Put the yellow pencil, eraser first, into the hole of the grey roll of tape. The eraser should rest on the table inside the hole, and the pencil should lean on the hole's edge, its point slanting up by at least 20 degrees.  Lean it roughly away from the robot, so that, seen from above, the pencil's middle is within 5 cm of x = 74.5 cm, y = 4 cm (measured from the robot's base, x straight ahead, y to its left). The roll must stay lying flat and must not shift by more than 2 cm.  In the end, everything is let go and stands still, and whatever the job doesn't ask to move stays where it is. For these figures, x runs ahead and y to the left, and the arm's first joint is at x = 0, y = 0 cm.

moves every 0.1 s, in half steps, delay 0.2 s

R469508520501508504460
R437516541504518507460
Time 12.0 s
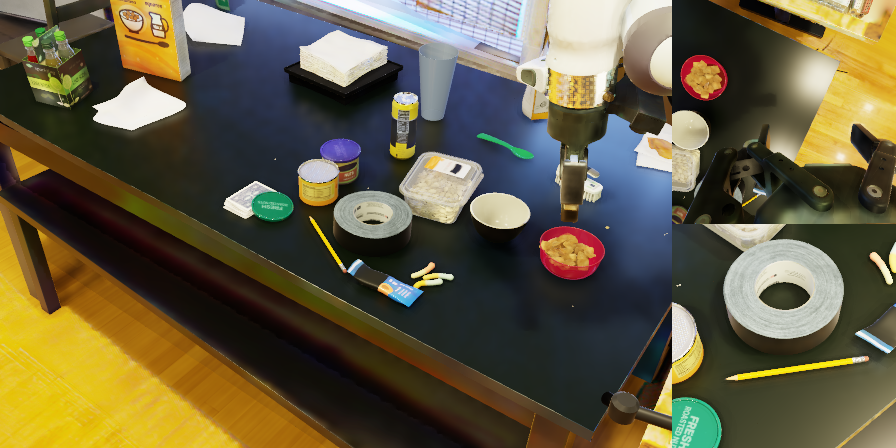C538 R587660462512599495474499403088e689551445

R399528568507530510460
R373536589508538512460
R356546600509542510460
R347554602509544510469
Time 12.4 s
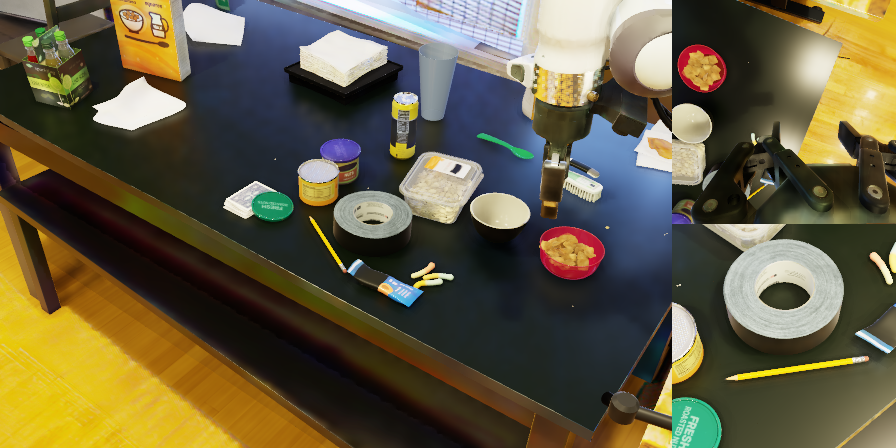C538 R577663468504600497464499407057e681550448

R344562600511544509478
R344566597512544510487
R345572594514544509500
R346574593514544509500
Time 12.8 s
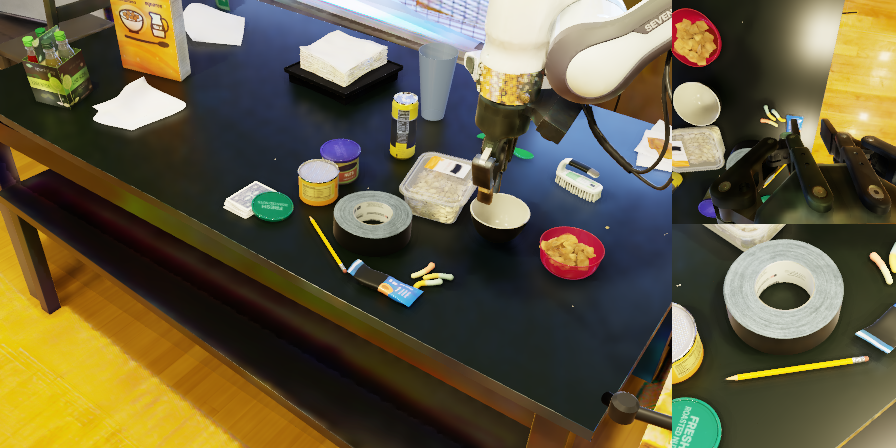C538 R557670483497600502444500417025e662551457

R349580593514544509500
R350586594514544509500
R354596596517546509500
R357604593517546509500
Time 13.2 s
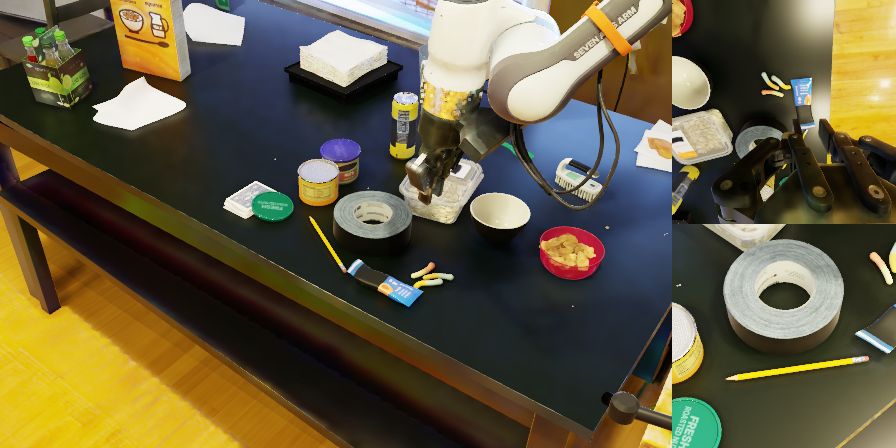C538 R537681496494599510428502431025e643558467

R363618585518546508500
R369628579520544506500
R385640570520538506500
R397648562518534505500
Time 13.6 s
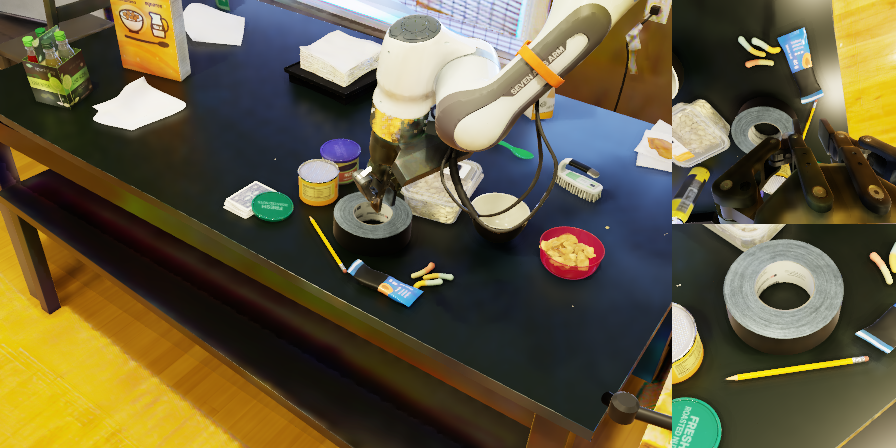C538 R520696508493598519414504449025e624572473

R422638548514522503500
R442622537511512503500
R459578527508506503500
R471538521506504503500
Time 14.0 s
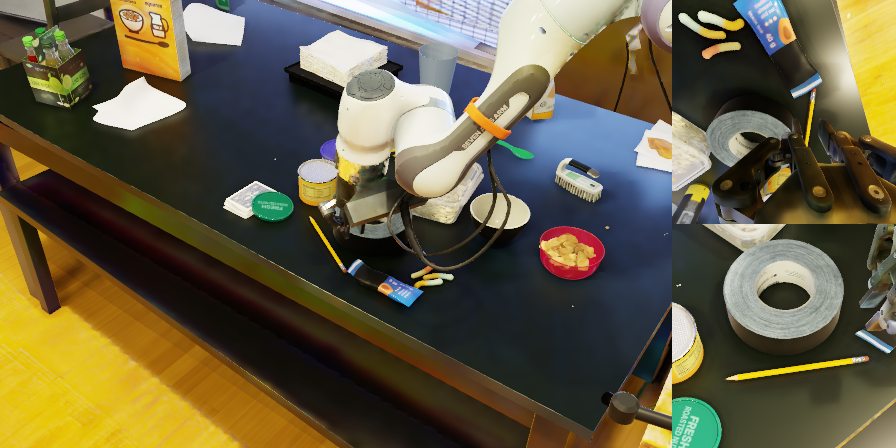C538 R510718513495597525408505461025e611588475

R479508516506502503500
R484492515506502503500
R490490512
R494494511
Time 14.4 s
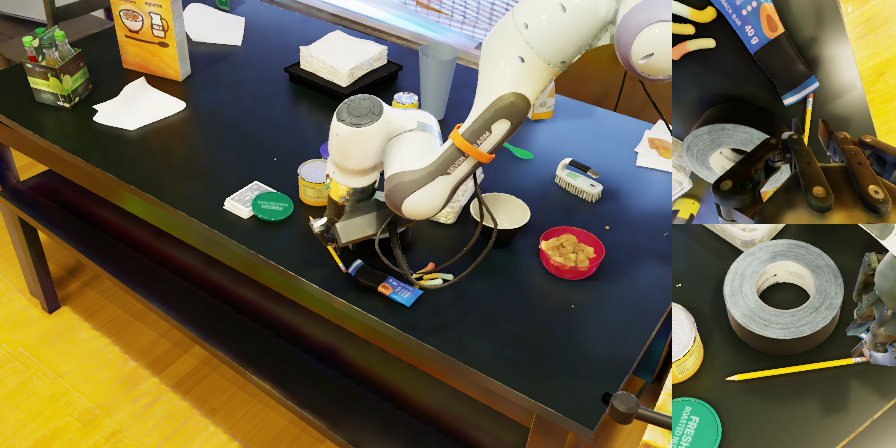C538 R507723515494597525408505462025e607595476

R498498507
hold
hold
hold
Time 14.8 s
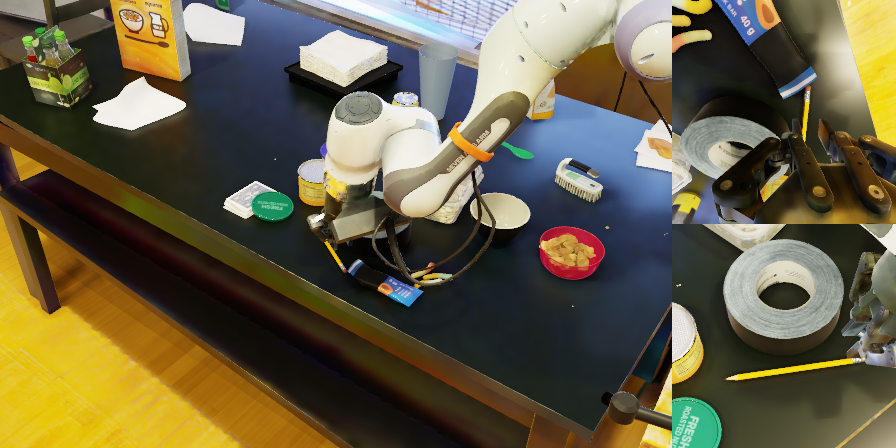C538 R506722516494596527407504463025e606595476

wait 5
R497506500
R497512500
R494516500
R493520501
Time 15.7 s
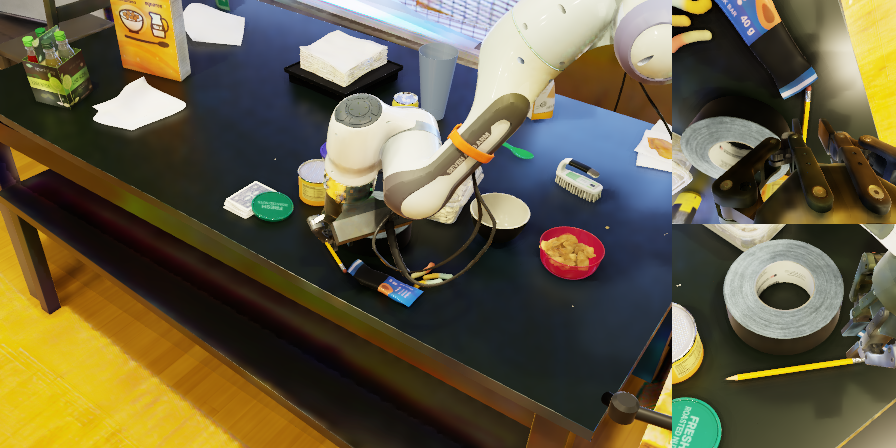C538 R507723516494596527407505463025e606595475

R492520500
R492520500
R492520500
R493520501
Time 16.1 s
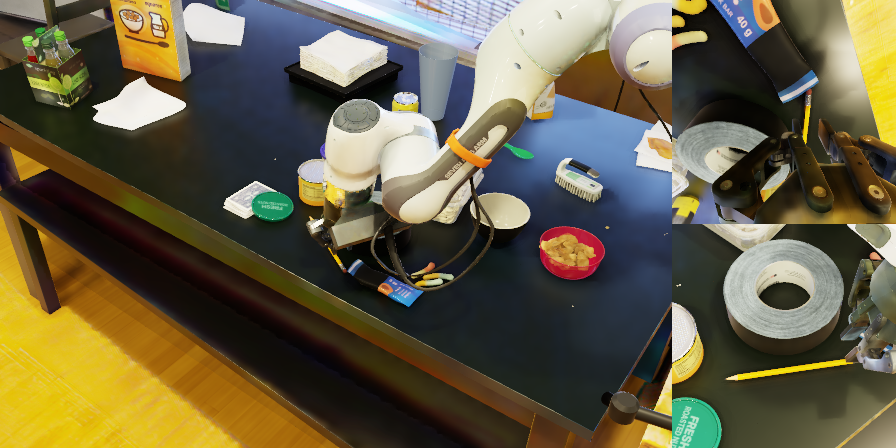C538 R506726516495596527407505463025e605597476

R493520501
R493518501
R493518501
R493520501
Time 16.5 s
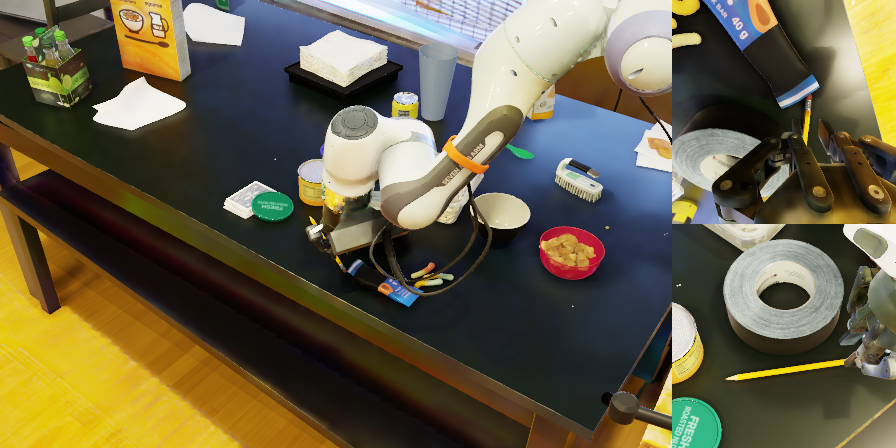C538 R506728516495596527407506463025e604599476

R493520501
R493522501
R492520500
R492516500
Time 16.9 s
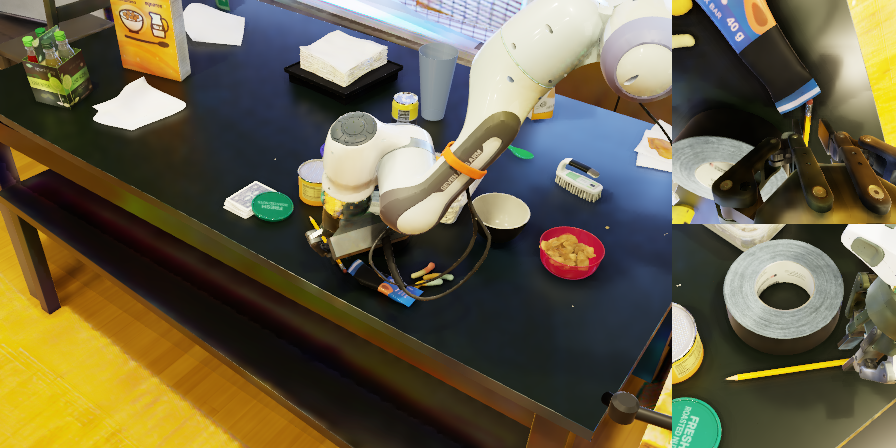C538 R506731516495596527407506463025e603601476

R493514501
R493510501
R496510501
R494510500
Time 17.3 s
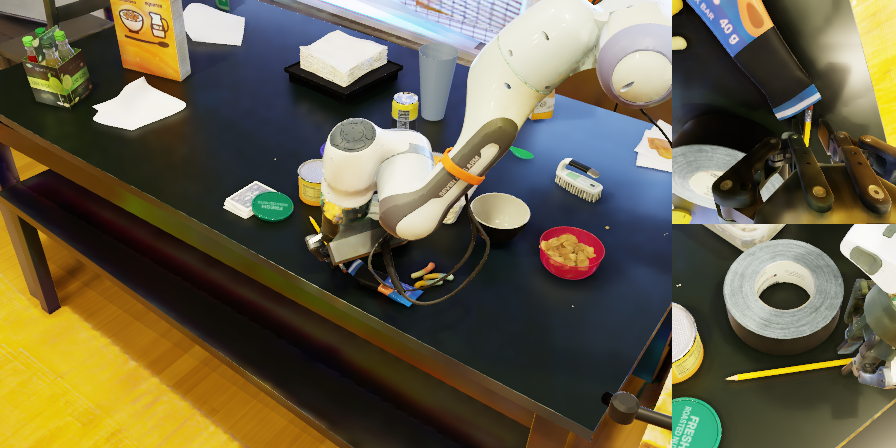C538 R506734516495596527407506463025e603603476

R500500500500500500500
hold
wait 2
R500500500500500500474
R500500500500500500474
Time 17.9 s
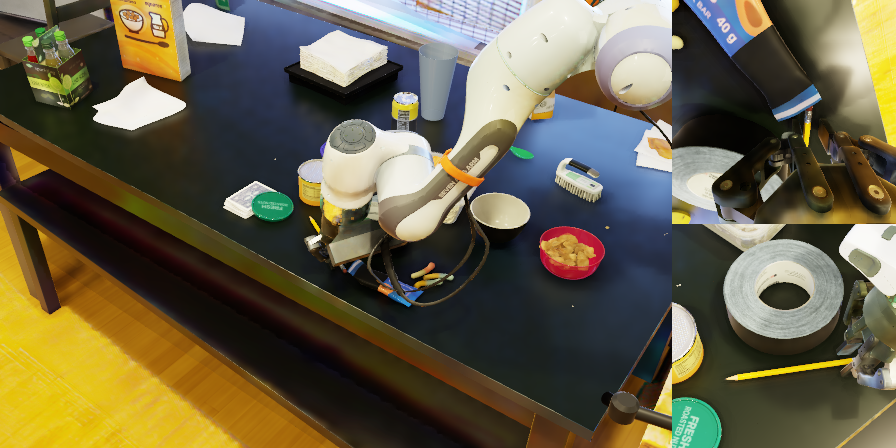C538 R506734516495596527407506463025e603604476

R500500500500500500477
R500500500500500500487
R500500500500500500494
R500500500500500500494
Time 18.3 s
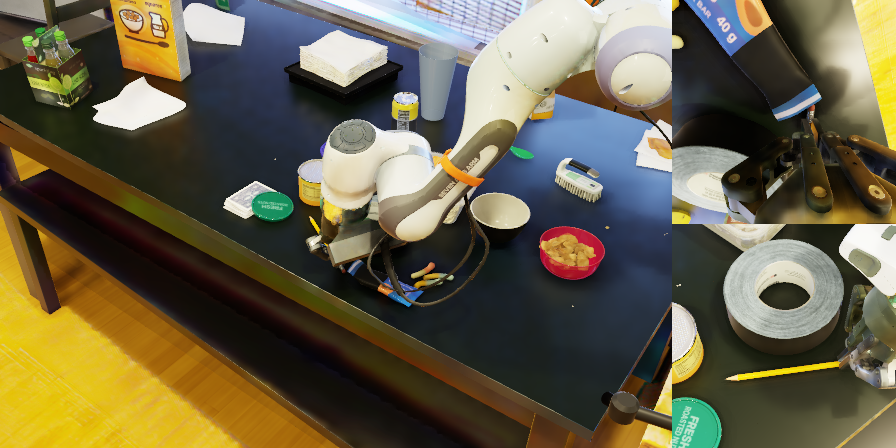C538 R506734516495596528407506463006e603604476

R500500500500500500494
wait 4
R495496491500482500494
R488490484500462500494
R484492477500444500494
R486496470497436500494
R493500474497448500494
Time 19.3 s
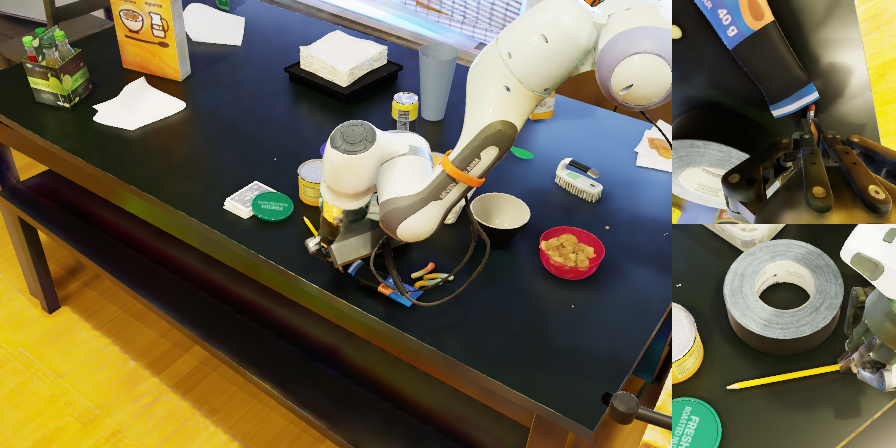C538 R503733515492596528413507452006e603604476

R501502483496462498494
R505500490497476500528
R507500490496486501528
R507500490496490501527
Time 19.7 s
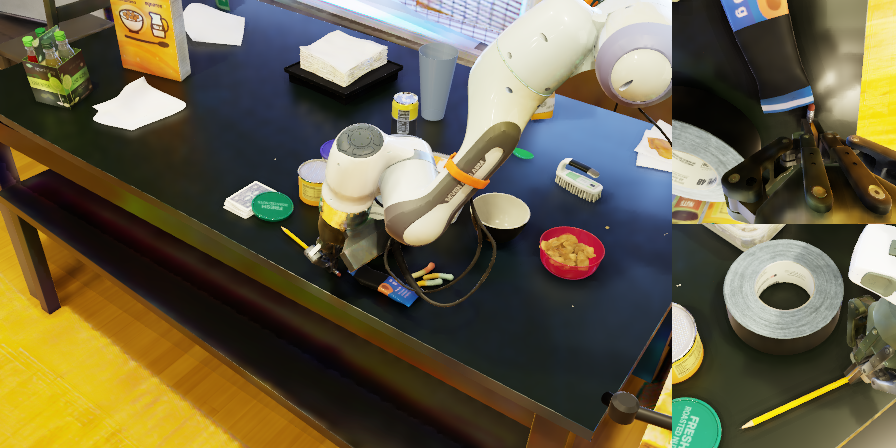C538 R501734513487596526424507435007e603604477

R509500492494492500518
R510500491496492498509
R509500492496494498500
R509500492
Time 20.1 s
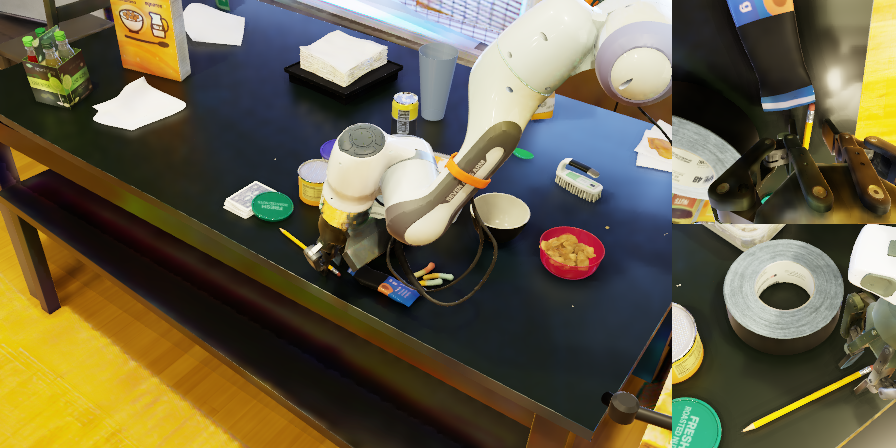C538 R501734513486596526425507434034e603604478

R509498492
R509498492
R509498495
R506498497
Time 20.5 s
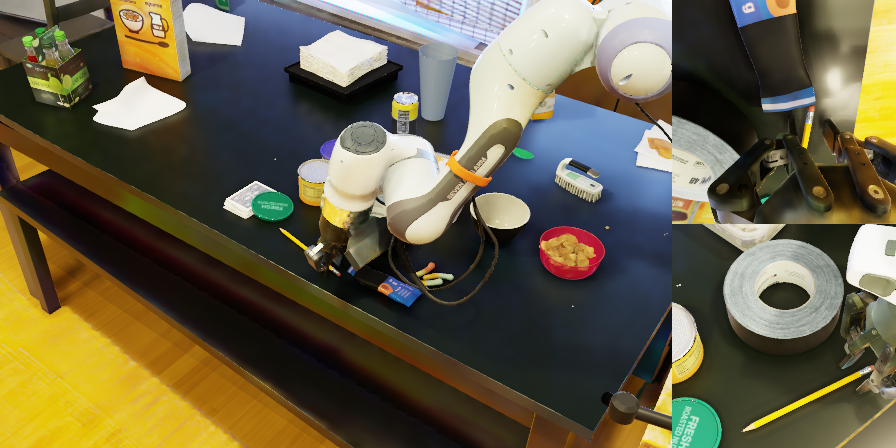C538 R502734512485596524427506432034e604603479

hold
R485488519497500500500
R470478536493500498500
R442474561487500495500
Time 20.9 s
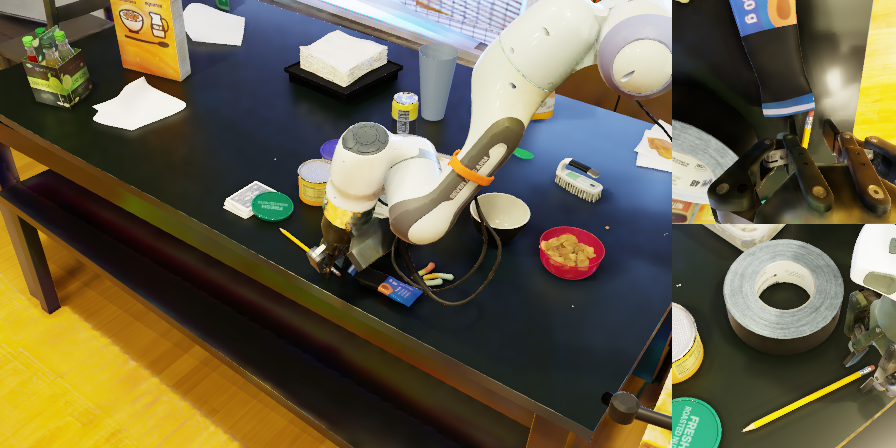C538 R502734511486596523427506432034e604603480

R419472583480502494500
R409488581480502494500
R411508571480502496500
R429524544486502499500
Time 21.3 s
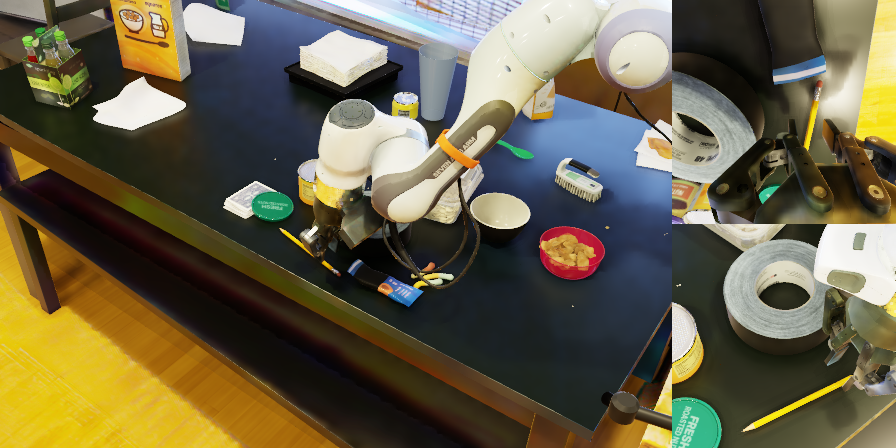C538 R497727521490598518428505430034e605607484

R447530519490502501500
R463528504493502504500
R470518497494504503500
R477508499496504501500
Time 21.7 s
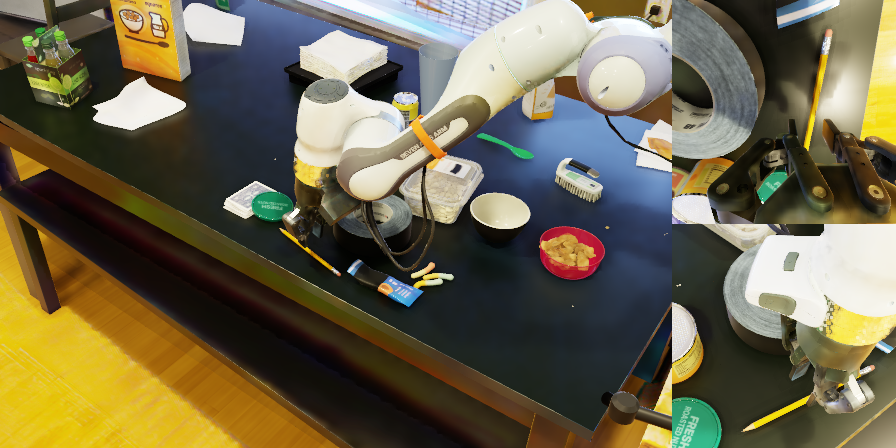C538 R491730526491599514429503430034e603618488

R480502499
R479498501
R479490506
R480484510
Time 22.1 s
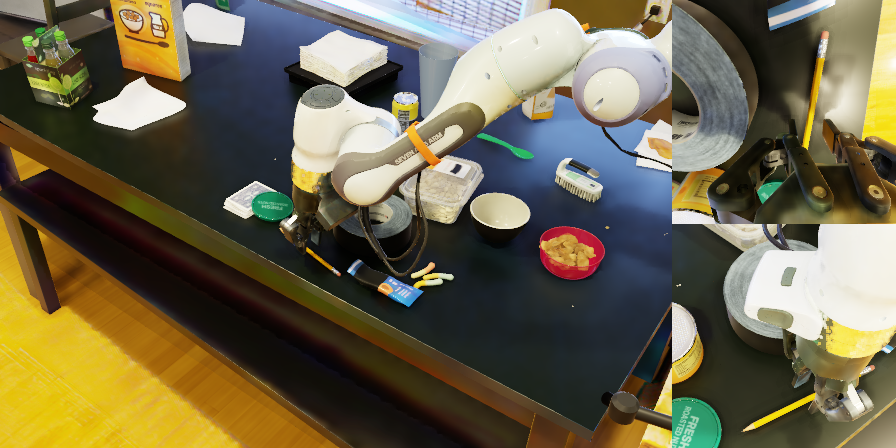C538 R491733525492599511428502431034e602621487

R487482512
R494488511
R501494507
R504500502
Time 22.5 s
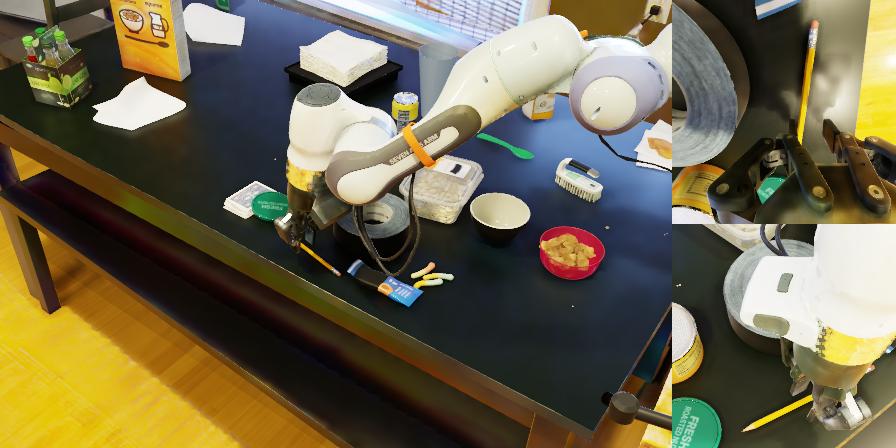C538 R488731526490599512428501431034e602624487

R504502499
R504502499
R504502499
hold
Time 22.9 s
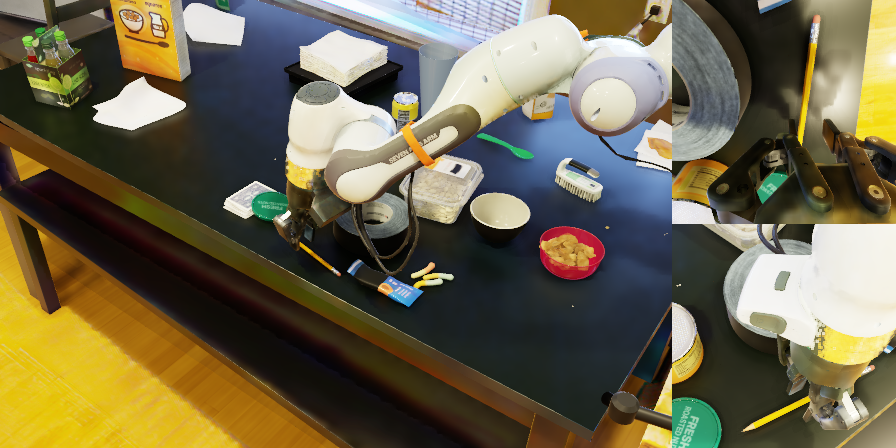C538 R488730526490599512428501431034e602624486

hold
hold
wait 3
R500496500
R500496500
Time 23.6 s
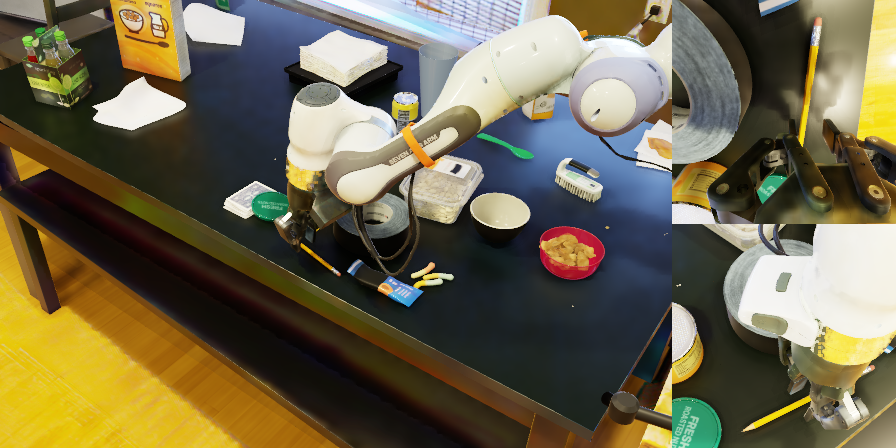C538 R488731526491599512428502431034e602624486

R500496500
R498500504499504501500
R498502510497510503500
R497506514497514503500
R495512515498512504500
R494516514500508503500
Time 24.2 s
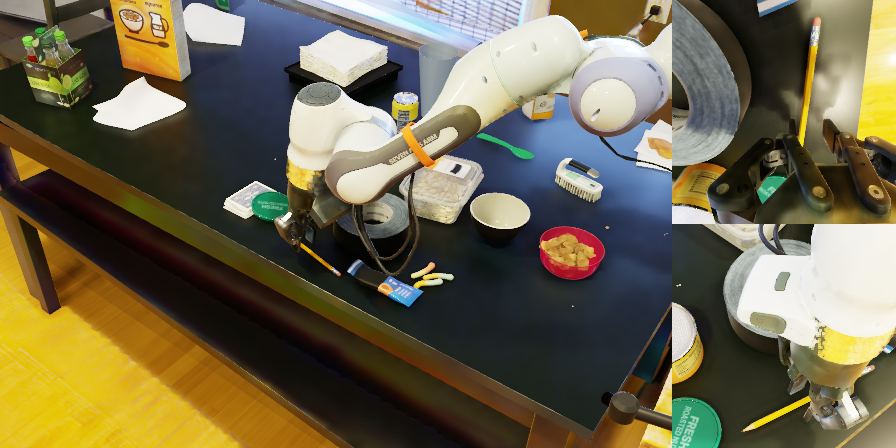C538 R489731527490599511426500433034e602624487

R491516508
R491520505
R488520505
R488520505
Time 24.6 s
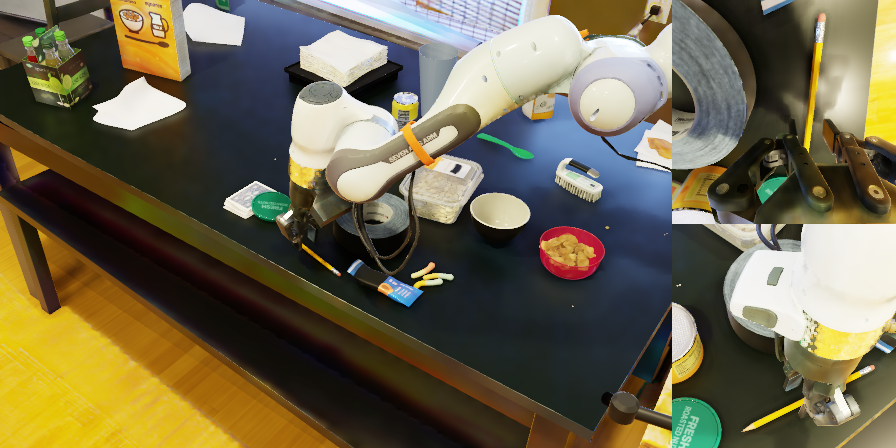C538 R489732528491599511425500434034e602624487

R486520505
R486520505
R486520505
R486520505
